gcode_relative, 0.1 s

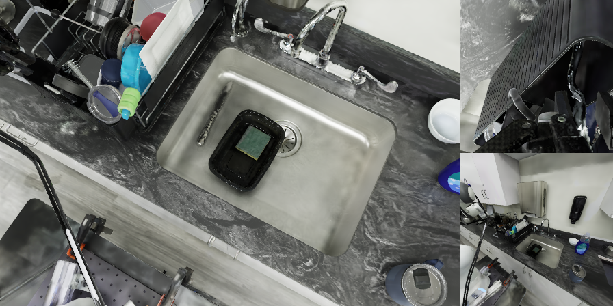R 426 373 199, 19 -53 -83, 88 46 -10, 24. Camera 255 -222 943, 26 15 -95, 48 -88 0

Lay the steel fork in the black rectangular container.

G91 G1 X1.2 Y-2.6 Z-4.6 A0.0 B0.0 C0.0 S24.7
